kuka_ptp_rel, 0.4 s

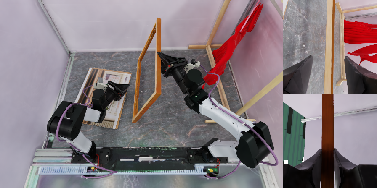R joints 33 73 51 32 7 106, 352 -53 387, 88 45 17, 1 34 -94, 20. L joints -15 93 22 61 15 -70, 358 128 116, 85 -50 -17, -1 -34 94, 58. Camera -163 10 952, 50 3 -87, 0 -100 -3

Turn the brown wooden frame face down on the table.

R: PTP_REL {A1 -0.01, A2 0.08, A3 -0.14, A4 0.64, A5 -0.33, A6 0.36}
R: GRIP(0.0)
L: PTP_REL {A1 -4.35, A2 3.14, A3 1.02, A4 2.25, A5 -4.60, A6 -0.77}
L: GRIP(57.8)
